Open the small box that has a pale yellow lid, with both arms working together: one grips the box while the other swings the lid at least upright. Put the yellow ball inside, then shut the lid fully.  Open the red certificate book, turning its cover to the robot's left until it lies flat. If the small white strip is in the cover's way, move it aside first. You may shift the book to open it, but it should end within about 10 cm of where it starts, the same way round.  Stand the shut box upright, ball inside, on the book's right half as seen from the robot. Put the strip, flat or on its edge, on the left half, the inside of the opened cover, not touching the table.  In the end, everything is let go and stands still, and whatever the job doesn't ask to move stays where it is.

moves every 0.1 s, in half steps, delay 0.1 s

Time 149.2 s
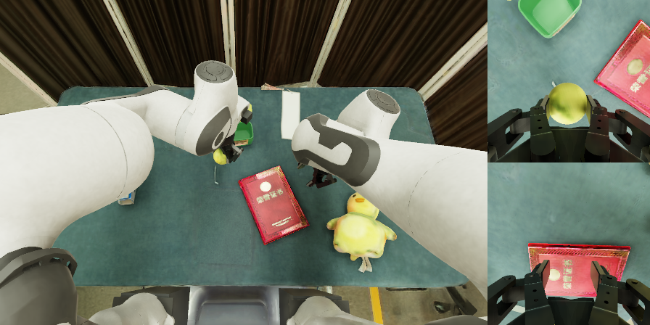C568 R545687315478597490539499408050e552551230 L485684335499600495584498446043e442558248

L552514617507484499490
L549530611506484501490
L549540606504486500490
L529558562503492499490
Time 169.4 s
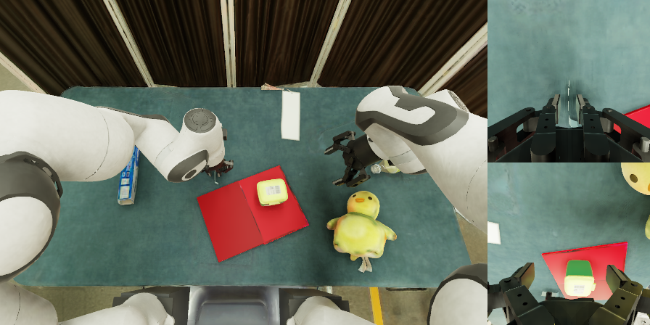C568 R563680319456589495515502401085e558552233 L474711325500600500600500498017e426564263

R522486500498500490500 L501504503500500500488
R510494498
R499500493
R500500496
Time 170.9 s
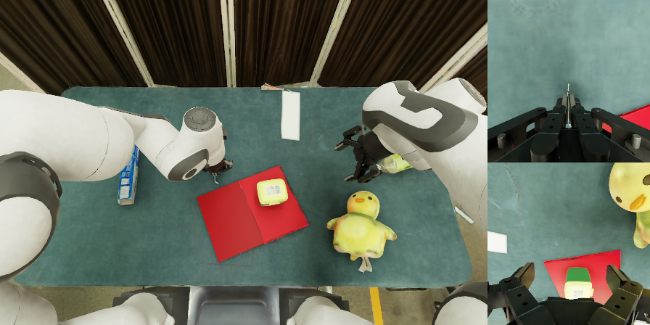C568 R568677319462592495515500401085e557551230 L475707326501600500600499498002e428562258

L528442402
L543476365
L539488372
L532502390
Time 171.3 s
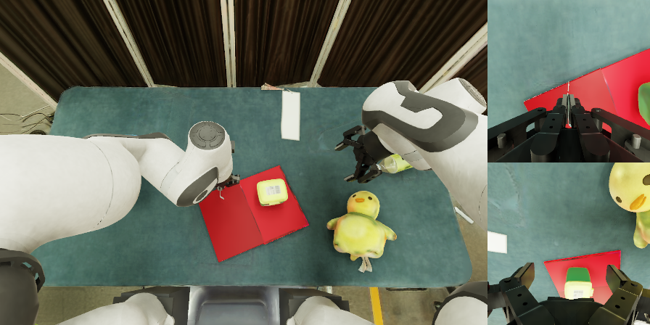C568 R568677319462592495515500401085e557551230 L481699306500600500600500497002e434554243

L530510403
L516526447
L503540481
L495542504
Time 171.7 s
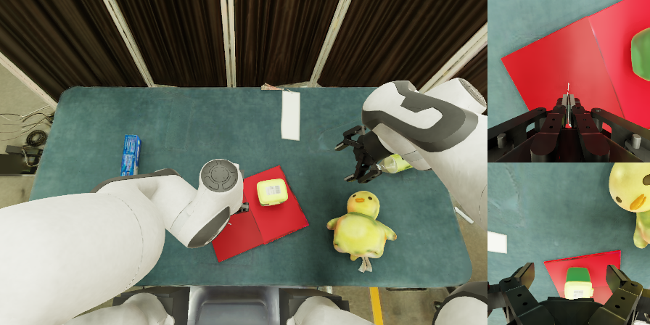C568 R568677319462592495515500401085e557551230 L487703290499600500600501497002e440553234

L497536505
L501514503
L503504499
L498502499500500500514
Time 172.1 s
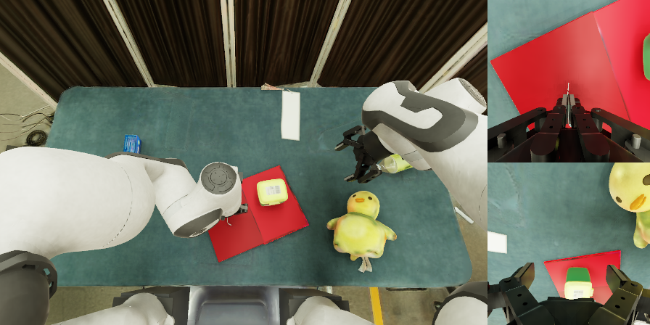C568 R568677319462592495515500401085e557551230 L487708290500600500600500498002e435556246

L495502502
hold
L500500500500500500492
L500500500502500501489
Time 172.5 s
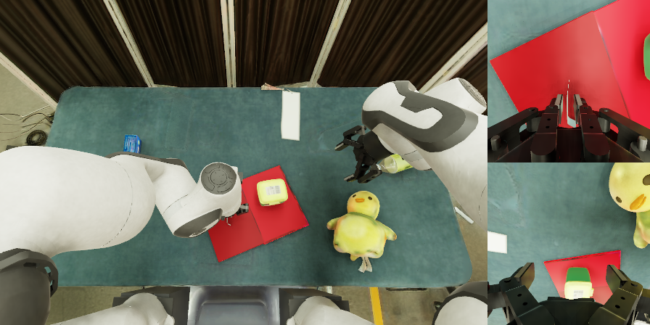C568 R568677319462592495515500401085e557551230 L486709291500600499600500498012e435556246

L500500500502500501492
hold
L497498501
hold
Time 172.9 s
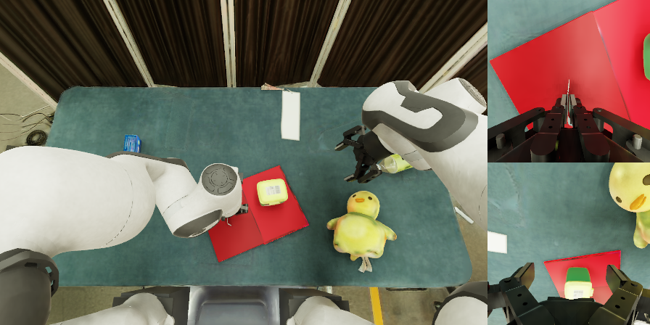C568 R568677319462592495515500401085e557551230 L486709291500600500600500498004e435556246

hold
L501480498500500500532
L501462498500500500532
L496450500500500500528
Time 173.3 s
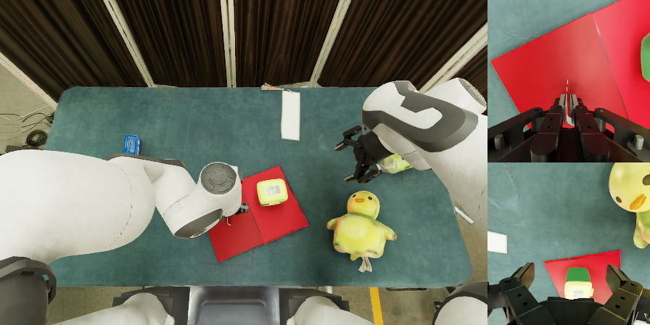C568 R568677319462592495515500401085e557551230 L487705291501600500600499498016e438554239

L494452495499500502520
L483442489498500499540
L472426485500500500540
L456406480501500498540
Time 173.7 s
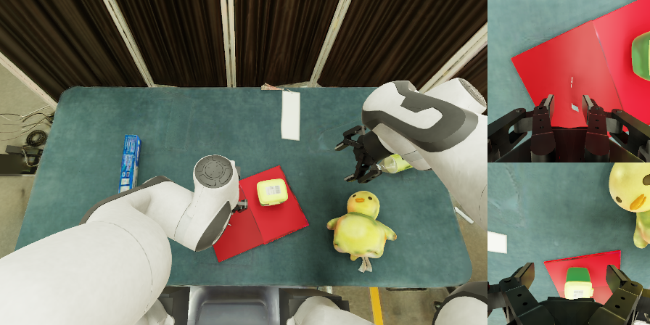C568 R568677319462592495515500401085e557551230 L483693290500600500600500498042e445553214

L448398473498500499540
L455422479498500499534
L469446486498502499525
L488480492498502499516
